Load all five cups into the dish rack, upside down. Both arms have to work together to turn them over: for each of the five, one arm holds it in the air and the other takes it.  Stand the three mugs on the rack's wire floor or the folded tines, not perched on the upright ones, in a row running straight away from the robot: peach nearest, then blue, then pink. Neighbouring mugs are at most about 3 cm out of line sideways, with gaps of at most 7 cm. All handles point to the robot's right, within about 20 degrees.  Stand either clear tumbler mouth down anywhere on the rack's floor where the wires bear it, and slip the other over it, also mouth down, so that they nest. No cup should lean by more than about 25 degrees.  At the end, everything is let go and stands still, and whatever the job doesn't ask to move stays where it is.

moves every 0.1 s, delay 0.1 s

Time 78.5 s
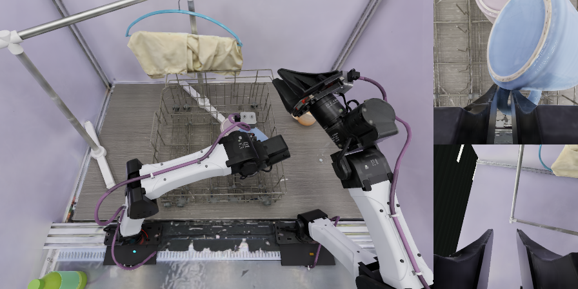C560 R532582347446477581489597520031 L514657338498569573600503500017

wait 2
R497505497503495503507 L499491499
R494509494506490506507 L498483499
R494528495505486508514 L489477495499499497490
R494539494504484509509 L480473492500498493490
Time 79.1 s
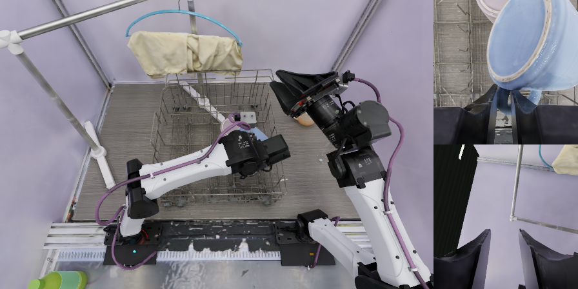C560 R530589349443476578485597519040 L514655338498569573600502500017

R495540490504484509510 L465474487500498491490
R494538488505485508505 L454469482500499489490
R492531489504487507500 L452460486501499485490
R490528491503489505500 L456457491501499482490
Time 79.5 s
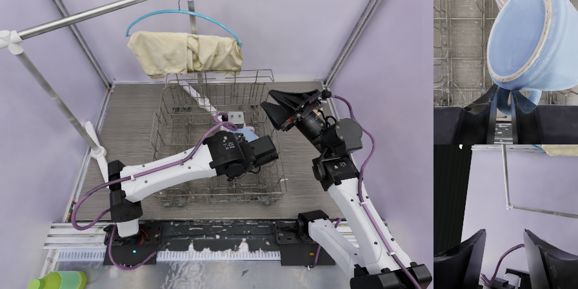C560 R529607349435474571476596513050 L502650334499568573600499502017

R488524496501491503500 L465459503500498483490
R486525500498492502500 L471464513499497485490
R489516499498494501500 L481466522499497486490
R492507497499496501500 L488466523499498487490
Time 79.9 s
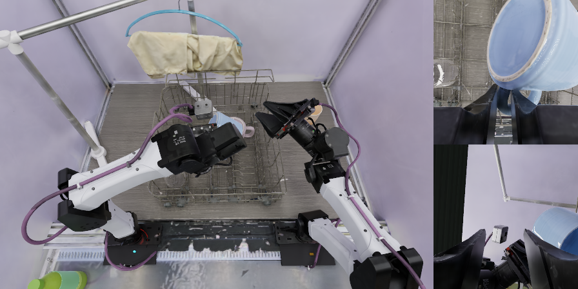C560 R526616350431475567474596509050 L489639337504566575598485509017

R495499495 L502463520500501485490
R496498496 L512458517502503482490
R496499496 L519463512502505484490
R497500497 L523471508502506486490
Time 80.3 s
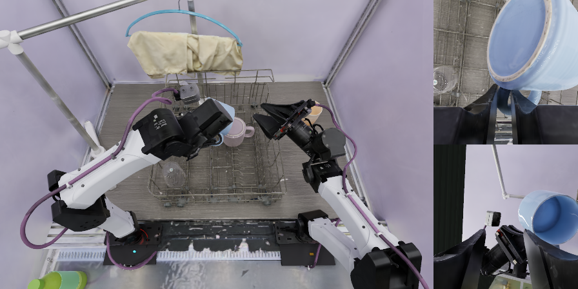C560 R526616349430474566473596510050 L487630343508565576596475512017

R498500498 L521480505501506490490
L518487504500505492490
L515490503500505493490
L513489502500504493490
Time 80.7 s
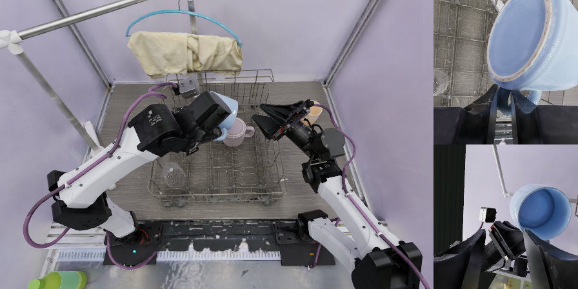C560 R525616349429474565473596509050 L490628343511564576595472510017

L512488502500504493490
L512488503500504493490
L511489503501503494490
L509492502501503495490
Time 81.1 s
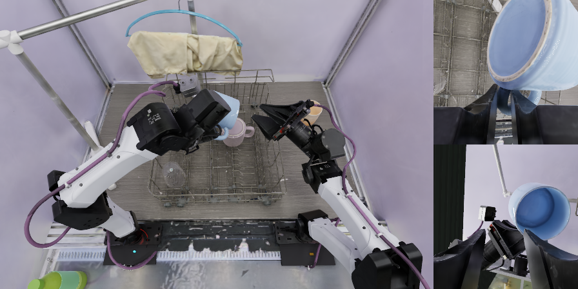C560 R525615349429473565473596510050 L491626344515564576594468509017

L506497500
L503500500
hold
hold
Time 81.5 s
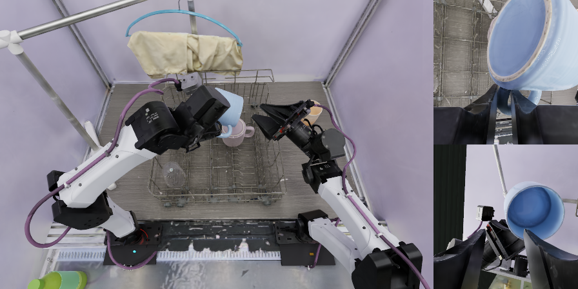C560 R525615349430473566473596510050 L493625344518563576594465506017

L498501500
L498501499
L498501499
L498501499
L498502500
L498501499
L498501499
L498501499
L498501500
L498501500
L498501500
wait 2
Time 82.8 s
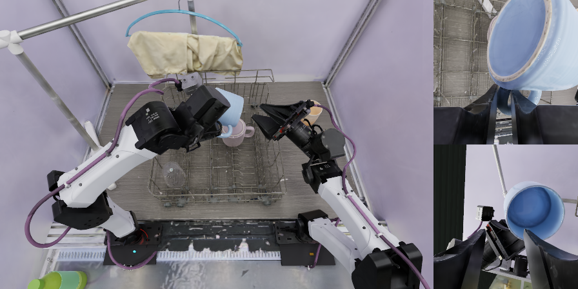C560 R525616349430474566473596509050 L493626344518563575594466506017

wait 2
R497495502507504501500
R493490505512508502500
R486490507514509502500
R484490509515510502500
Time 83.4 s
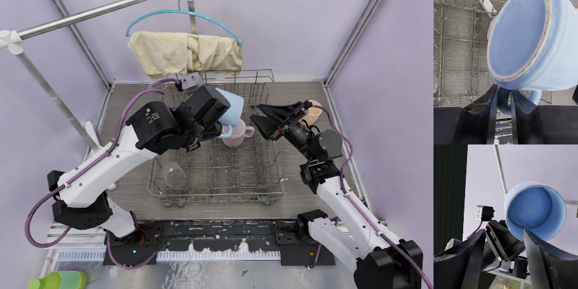C560 R522616349431470566472595513050 L493626344518563575594466506017

R481489512511508501500
R479487515508506500500
R479483515506505500500
R479475514507504501500
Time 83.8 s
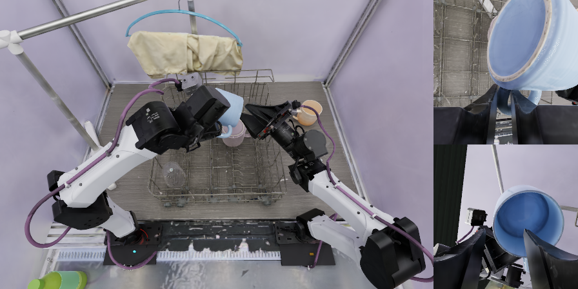C560 R514618353432471567473595515050 L493626344518563575594466506017

R483470509508503502500
R486472507508502502500
R493477505508502501500
R497479503507502501500
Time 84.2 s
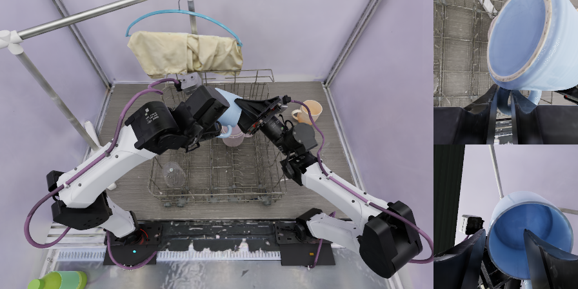C560 R508616355432470567473595516050 L493625344518563575594466506017

R500480501507502501500
R501480500507501502500
R501481500507501502500
R501481499507501501500
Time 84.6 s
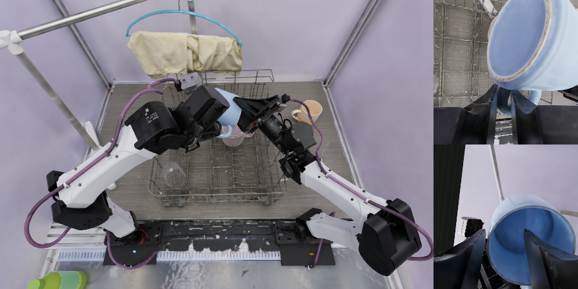C560 R508615355433469568473595517050 L493625344518563575594466506017

R501483499507501501460
R501488499505501501460
R501495500503500501460
R500500501500500500488
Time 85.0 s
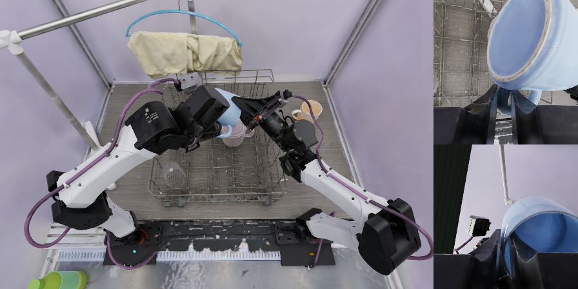C560 R508611355434465566472594522008 L493625344518563576594465506017

R500499500501500500493
R500500499500500499493 L500502499
R500501500500500499493
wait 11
L499501499499500501514
L499501499499500502513
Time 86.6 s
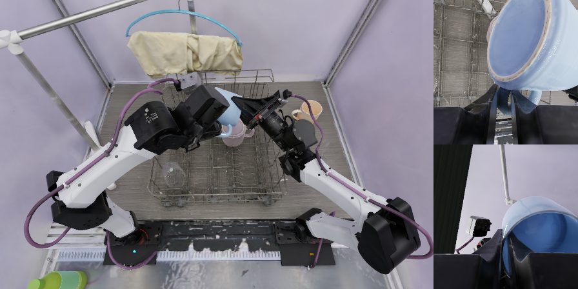C560 R508610355434465566472593522007 L493625344518563576593465507017

L497501498499499502512
R502493497501499504494 L499501496
R504485495503499507494 L499499492497501501500
R504483494503499508494 L498498488496501501500
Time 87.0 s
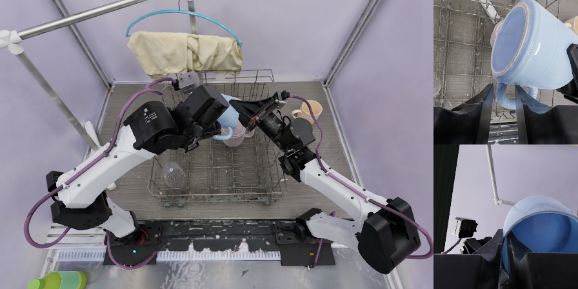C560 R507615356432471567479596520006 L491624345515561578594467509029

R504484495503499507494 L498494484496502501500
R504485495503499507494 L498495482496502501500
R504487497503500505494 L498497482495502502500
R503491497503500504494 L497500482495501503500
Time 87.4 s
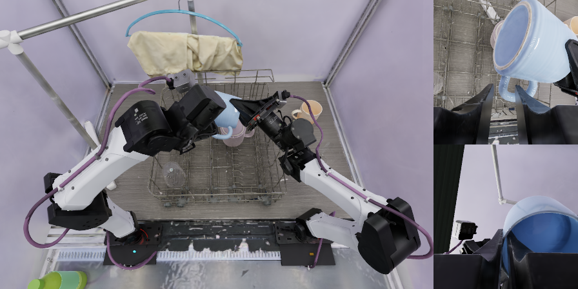C560 R507612356433467566474594521006 L489619341516560578593465508029

R502495498 L496497478494502502500
L497497474494503503500
R501502501 L485501470493505502500
R501504503498501500494 L473506467492507501500
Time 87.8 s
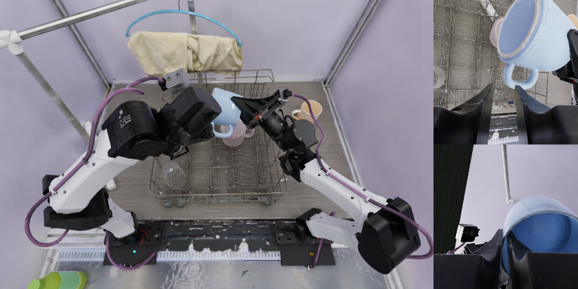C560 R508610355433463565471593523006 L488614335518560578593463506029

R501497498497500503494 L458501462494510496500
R500490492496499507494 L450489456496513489500
R500480483496498512494 L463474455500517481507
R500471475496497515494 L482467459503520478507
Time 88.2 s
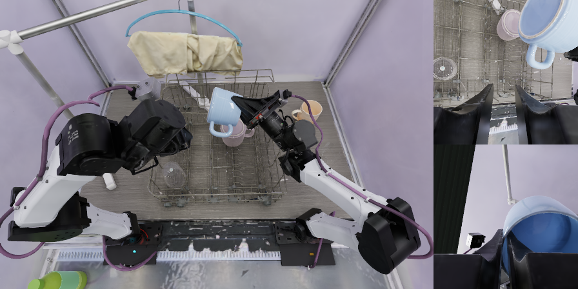C560 R508608354435462566467592520006 L470609325528556578589455501030

R500465470497496517494 L507470467504521479509
R502463470497496518494 L523473473503521481505
R502465474497497517494 L536478478503520484507
R502466476497497516494 L539477479503520484505
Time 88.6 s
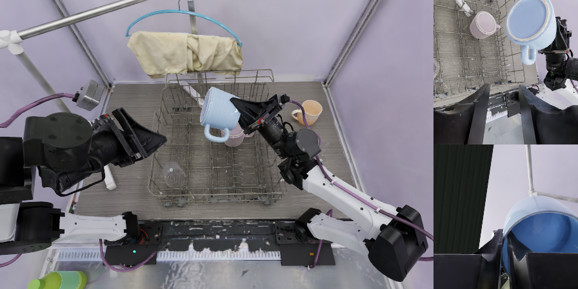C560 R506599344437453562452586516006 L465597316550540577575435485040

R502468478498498515494 L541477480503519485505
R502467479499498514494 L542477482503517486500
R503467481500498512494 L545487485501516491500
R503468483501497510494 L546499487500514495500
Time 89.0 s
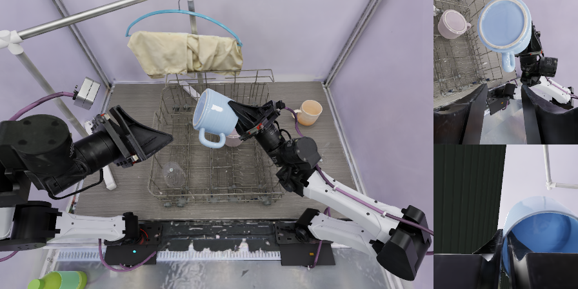C560 R504595337440449562443581511006 L472589313563528572562426474045

R505471488502499508494 L538505490499512499500
R506475491502500506494 L532507490499510501500
R506479494502500505494 L525504491499509501500
R505481495502500504494 L521504491499509501500
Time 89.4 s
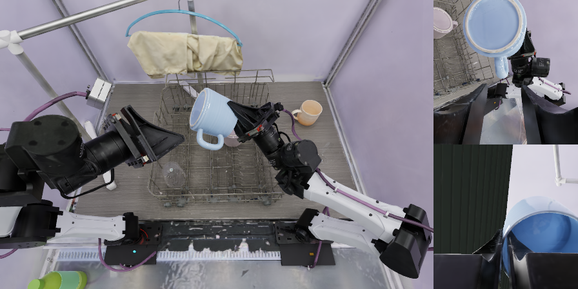C560 R504592335442447562439579510006 L477589312566526570559425472045

R505482495503499503494 L519505492499508501500
R504482494503499503494 L519506492499508502500
R504484494503499503494 L517507493499507502500
R502490495 L514506494499506502500
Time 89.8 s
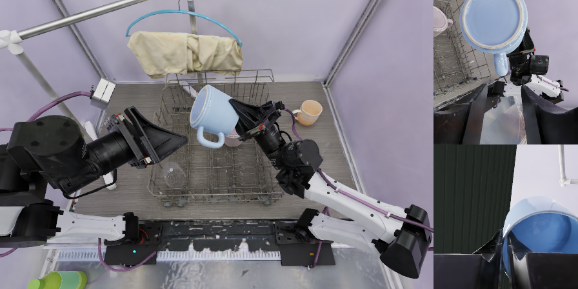C560 R505589335443445561438577511006 L479589311568526569558424470045

R500497498 L508504495499504501500
R498502500 L502500497
R497503501 L498498498
R497503501 L497498500
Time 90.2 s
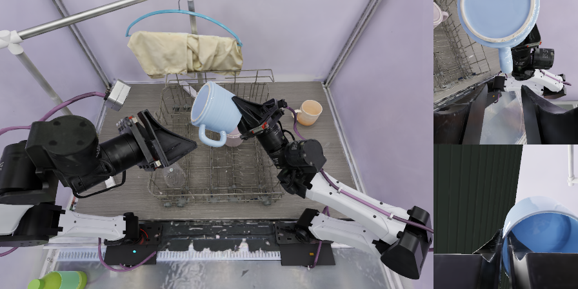C560 R506587334444443560436576512006 L482591310571528565559425468045

R497503501 L497498500
R497503501 L498499501
R497503501
R498503502 L498499501
R498503502 L498499501
R498503502
R498503502 L498499501
R499502501 L498499501
L499500501
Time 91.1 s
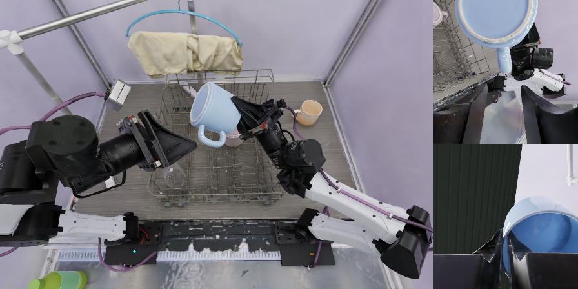C560 R505587334444443560436576512006 L482591310570528565559425469045

hold
hold
hold
L503501504496497497500
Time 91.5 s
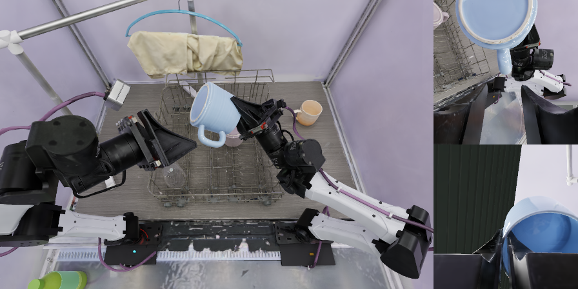C560 R505587334444443560436576512006 L482591310570528566559425469045

L507501508492493495500
L511501511489492493500
L513500513489491492500
L519503517492494494500
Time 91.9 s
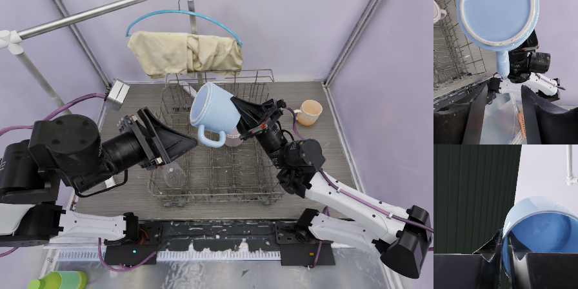C560 R505587334444443560436576512006 L484591312568529568557421478045

L523503519495498495500
L524503521498499496500
L526507521
L524511517499502500500
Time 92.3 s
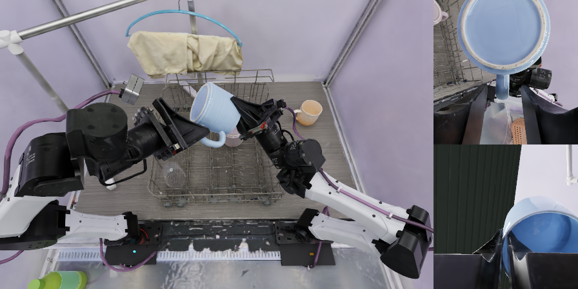C560 R505587334444444560436576512006 L489593318564531570557419484045

L519511516499502500500
L513507510
L509505505
L507503501
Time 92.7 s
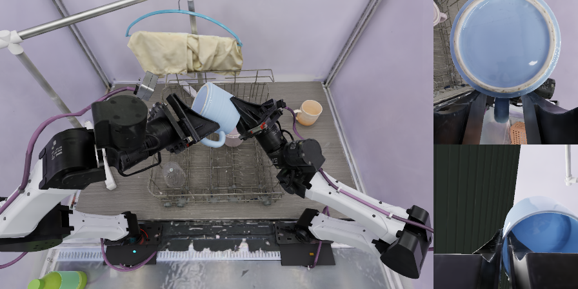C560 R505587334443444561437577511006 L493596323564532570556419486045

L506503501
L506503501
L505502501
L503501501501501501460
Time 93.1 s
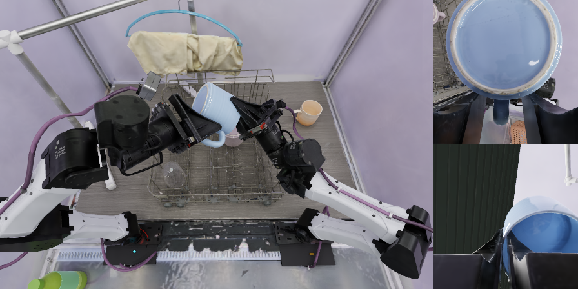C560 R505587334443444561437577511006 L494597323565532569556419485045

L502500501501500501460
L501500502501499500467
R498500498 L500499503500498499486
R498500498 L500499503500498499486
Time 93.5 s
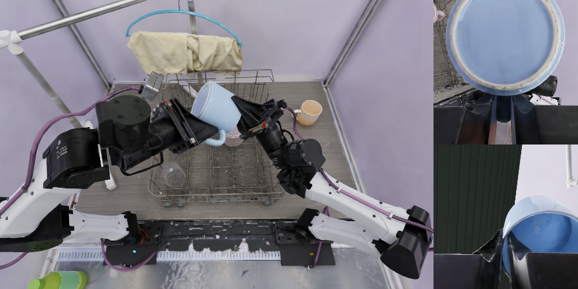C560 R506587335445444561436576512006 L494597322566532568557419483015

R498500498 L500499503500498499486
R498500498 L500499503
R498500498 L500499502
R498500498 L500499502
R498500498 L500499502
R498500498 L500499502
R498500498 L500499502
R498500498 L500499502
R498500498 L500499502
R499500498501499499530 L500499502
R499501498500499499530 L500499503
R498501498500499499527 L500499503
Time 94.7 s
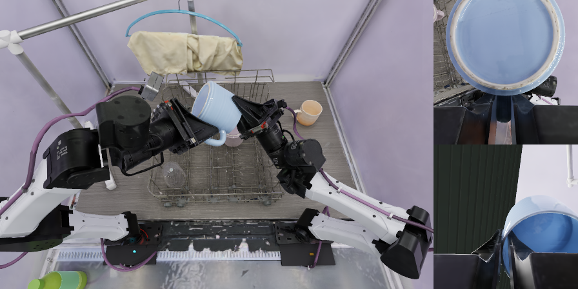C560 R506586334444442559435575513034 L495598323565533569557419485015

R497505502 L498495501
R503511499498499498500 L497495500
R509516496498499498500 L497495500
R516522493498499498500 L497495500
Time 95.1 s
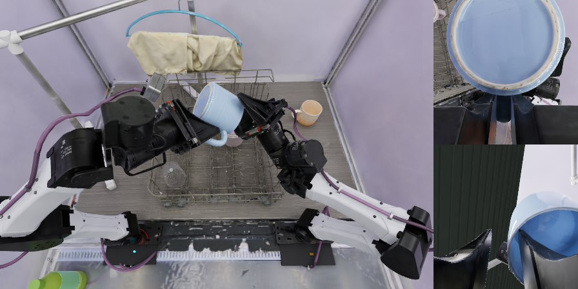C560 R507586333444442559435575513036 L495598323565533568557419485015

R521528492497498498500 L497496501
R524530494496499498500 L496496502
R524530497496499498500 L495496503
R523531501494500498500 L494498503502498501490
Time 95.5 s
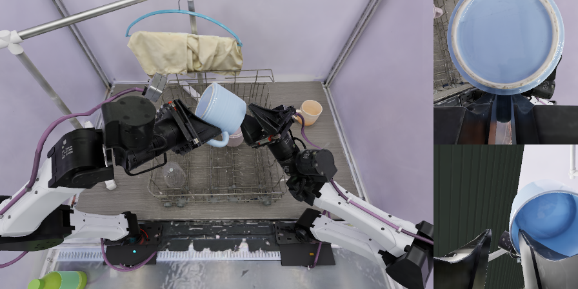C560 R514590328443441557436575513037 L496597322566533568556419485015

R521533504493501498500 L493499502
R518526514492505496500 L489510506500496507490
R513525530488510492500 L490518503499498511490
R506516545484514486500 L492532504497498517490
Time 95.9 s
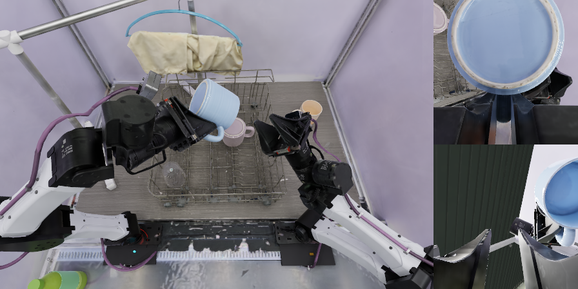C560 R524588322445434552433571520037 L492599327557535574562423488015

R500509555480516482500 L495541506495497521490
R494499553479515480500 L502552506494497525490
R488501553478514478500 L506560506493498529490
R482512554476513476500 L510563504493499530490
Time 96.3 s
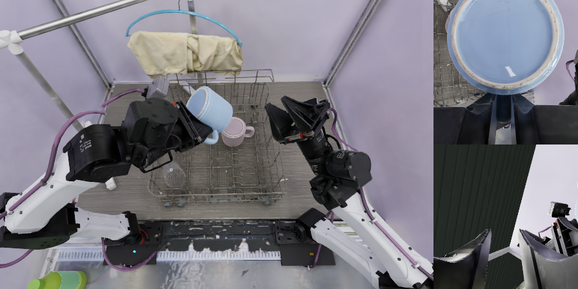C560 R526576327445440559441577524037 L491613332541549577579439496015

R480521555475512475500 L513564502492499531490
R482526553476512476500 L516563500493500530490
R485526548478511478500 L517561499493500530490
R489523543481510481500 L519553498495501527490
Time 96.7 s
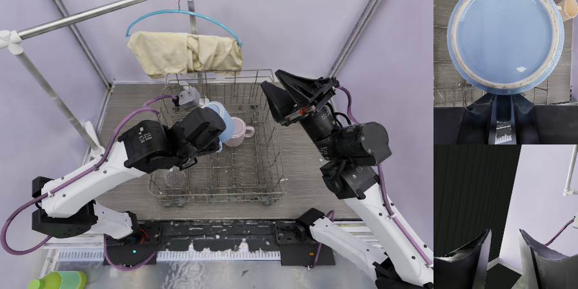C560 R522568333440454566454587519037 L496634336520564574594467503015

R493518538484510485500 L520545498496500524490
R496523534486509488500 L522535499498501520490
R497529532487509490500 L524528499500501517490
R497535531487509491500 L522522498501501514490
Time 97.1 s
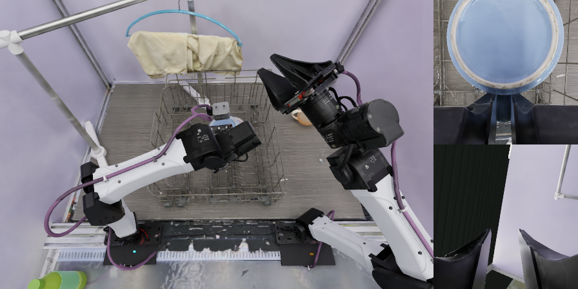C560 R520565336438461568460590516037 L505650338505570572599489503015

R497535531487508492500 L520518497501501513490
R499532529488508493500 L518513495501502511490
R500529528489508494500 L515510494501502509490
R500527525490507494500 L506503492500502507490
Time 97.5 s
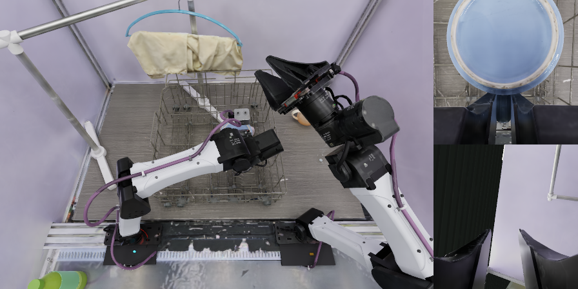C560 R520568338438465570464592514037 L515657340500569572600498502015

R501521519492506496500 L498497490500501505490
R500516513494504497500 L492493490500501504490
R500509507497502499500 L491491490500501504490
R500506503 L491491490500501504490
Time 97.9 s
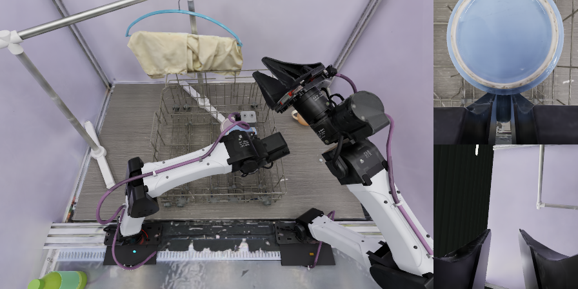C560 R519574344441474576468595508037 L516659340500569573600499501015

L491491490500501504490
R500500498 L492492491500501504490
R500497497 L492495493499500503490
R501495496 L493498496
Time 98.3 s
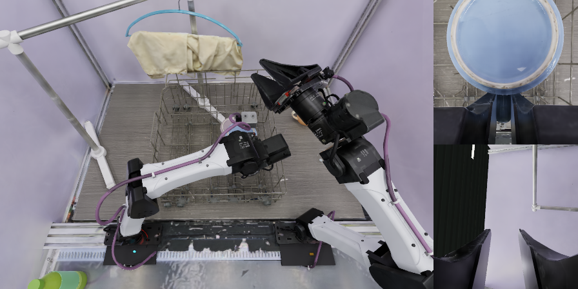C560 R519575344441475577469595507037 L516657338499569573600502500015

R501494496 L494499499
R501495496 L497499499
R500496498
R499498499
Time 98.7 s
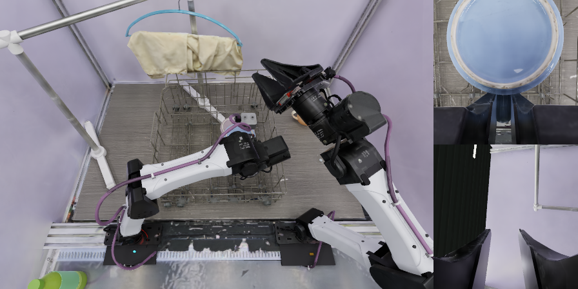C560 R520574343441473576468594508037 L514657337497569572600504500015

L501498501
L501498500
R499501500 L501499500
hold
R499501501
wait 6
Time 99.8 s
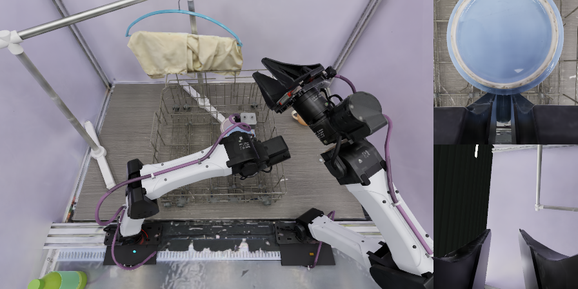C560 R520574343441473576468594509037 L514657337497569572600504500015

hold
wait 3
L505509502502500501490
L510519504504499502490
L512534505504499502490
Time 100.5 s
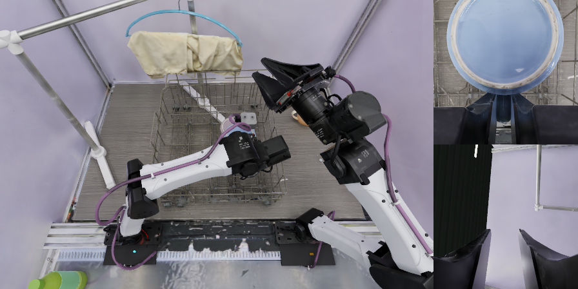C560 R520574344441473576468594509037 L515657338499568573600502501015

L510549505503499502490
L507560502501500503490
L505560501
L505550501501500500490
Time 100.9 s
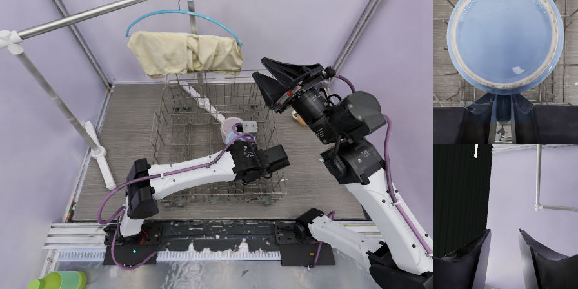C560 R520574344441473576468594508037 L515672338495567574600506501015

L505543501501500499490
L504536500
L501533500501500501490
L498529499
